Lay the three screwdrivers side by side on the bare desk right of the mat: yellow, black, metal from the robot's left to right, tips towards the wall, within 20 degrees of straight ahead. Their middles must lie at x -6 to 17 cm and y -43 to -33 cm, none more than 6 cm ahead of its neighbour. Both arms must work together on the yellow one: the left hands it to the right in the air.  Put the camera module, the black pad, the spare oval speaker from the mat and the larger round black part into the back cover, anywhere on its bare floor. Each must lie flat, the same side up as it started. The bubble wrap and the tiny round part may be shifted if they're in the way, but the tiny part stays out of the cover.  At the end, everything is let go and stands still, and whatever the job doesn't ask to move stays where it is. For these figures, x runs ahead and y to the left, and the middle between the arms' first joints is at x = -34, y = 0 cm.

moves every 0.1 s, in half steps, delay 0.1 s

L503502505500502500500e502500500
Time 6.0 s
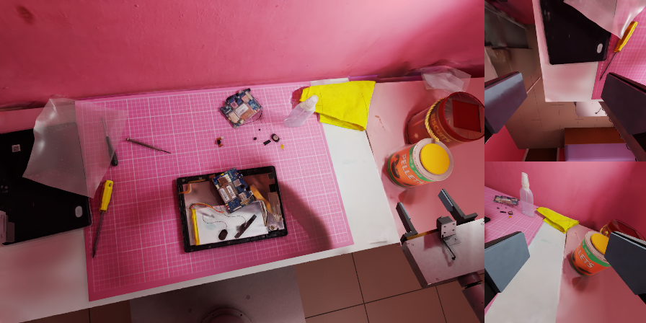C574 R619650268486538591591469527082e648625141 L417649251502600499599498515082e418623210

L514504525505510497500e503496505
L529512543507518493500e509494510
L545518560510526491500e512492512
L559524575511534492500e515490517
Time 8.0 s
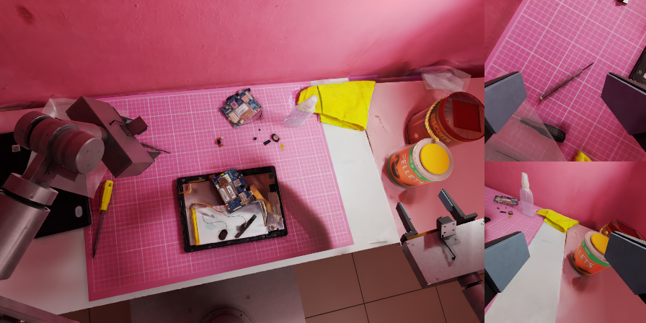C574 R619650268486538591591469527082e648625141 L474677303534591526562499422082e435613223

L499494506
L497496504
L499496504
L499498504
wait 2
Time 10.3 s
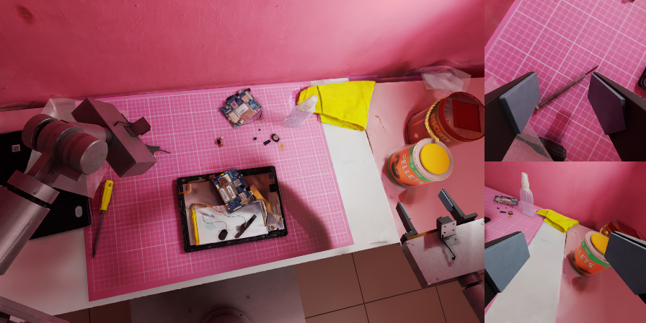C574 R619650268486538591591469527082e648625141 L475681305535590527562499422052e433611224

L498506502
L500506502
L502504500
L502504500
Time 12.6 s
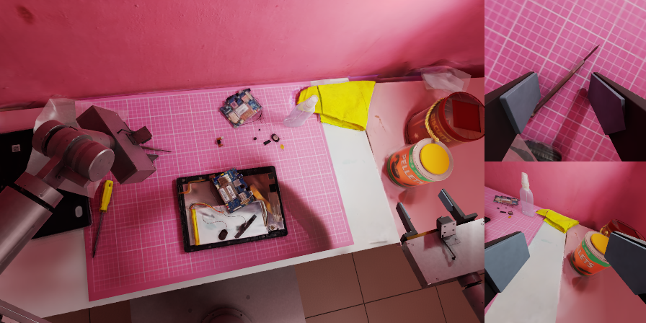C574 R619650268486538591591469527082e648625141 L474686301531593522558501418052e431609226

L498498488495508505500
L499500494497504504500
L501500494499504504466
L500500490497506506466
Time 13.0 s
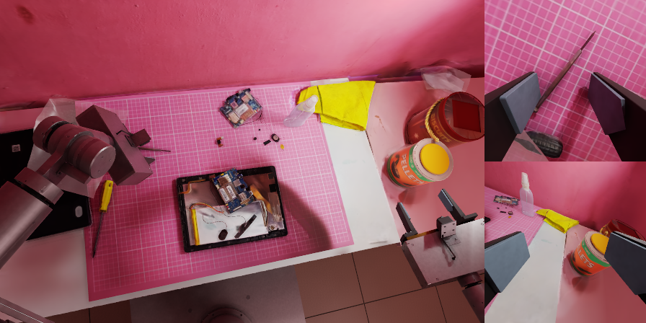C574 R619650268486538591591469527082e648625141 L473686299528594519554500416044e431608227

L500500490497506504481
L499500494499504504495
L499500494497504504500
L499500494
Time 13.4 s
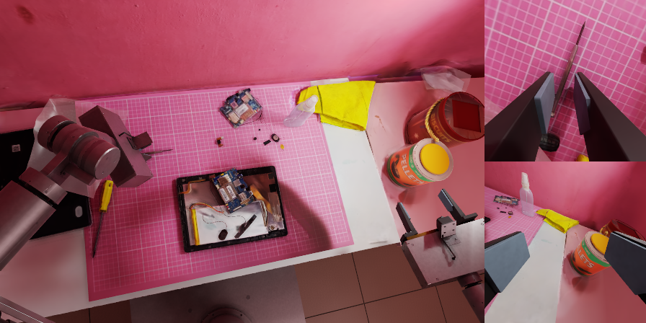C574 R619650268486538591591469527082e648625141 L472687297526595515551500414019e432607227

L499500494500504502500
L499500494
L501500494498502502500
L499500496497502504500
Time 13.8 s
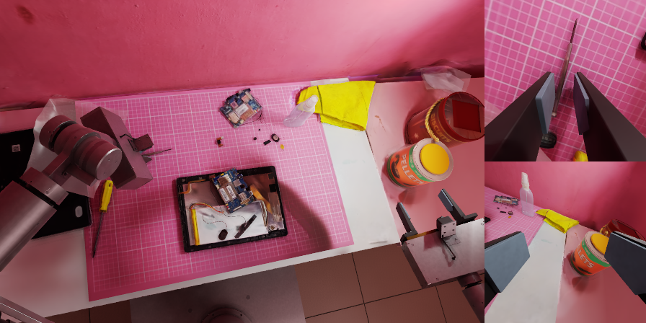C574 R619650268486538591591469527082e648625141 L472686296525596514549500413019e432607227

L496500497
L501500496500502502500
L501500496
L501500496500504502500
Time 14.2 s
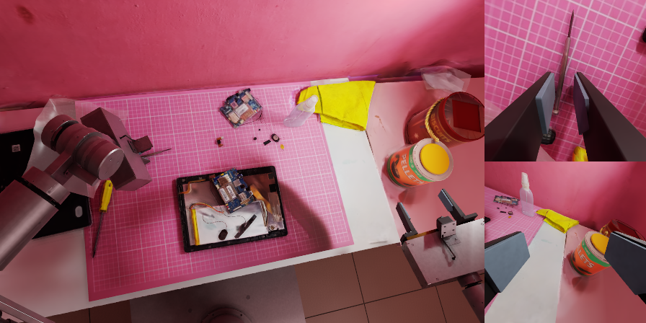C574 R619650268486538591591469527082e648625141 L472686295523596513548500412019e432607227

L499500494
L499500494498502502500
L499500496498502502500
L499500496498504502500
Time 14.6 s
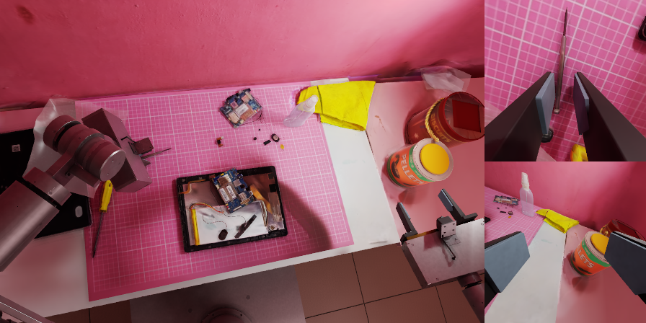C574 R619650268486538591591469527082e648625141 L472686294522597512547500411019e432607227

hold
hold
hold
hold
